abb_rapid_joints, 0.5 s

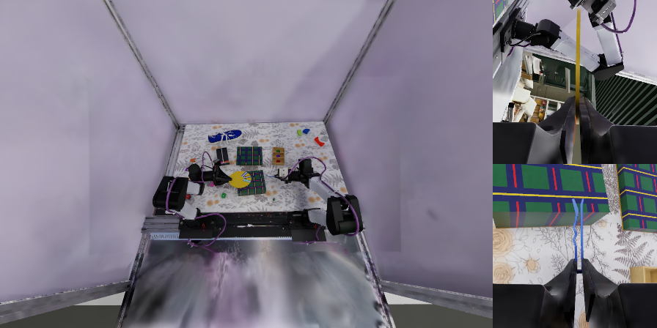R joints 6 70 29 -12 -58 -74, 248 -149 92, 22 88 -42, 92 -5 39, 7. L joints -5 89 15 73 80 -108, 196 114 173, 8 -100 0, 32 2 95, 3. Camera -169 10 958, 50 2 -86, 0 -100 -2
T_ROB_R: MoveAbsJ [6.4,70.5,29.2,-12.0,-57.9,-73.8], vmax, fine, tool0;
T_ROB_R: g_MoveTo 7.3;
T_ROB_L: MoveAbsJ [-5.3,89.3,15.3,72.9,80.0,-108.2], vmax, fine, tool0;
T_ROB_L: g_MoveTo 2.9;

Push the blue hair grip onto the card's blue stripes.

T_ROB_R: MoveAbsJ [10.2,83.2,29.9,18.7,-72.7,-79.9], vmax, fine, tool0;
T_ROB_R: g_MoveTo 0.0;
T_ROB_L: MoveAbsJ [-5.4,88.3,14.9,73.5,78.5,-109.0], vmax, fine, tool0;
T_ROB_L: g_MoveTo 0.0;
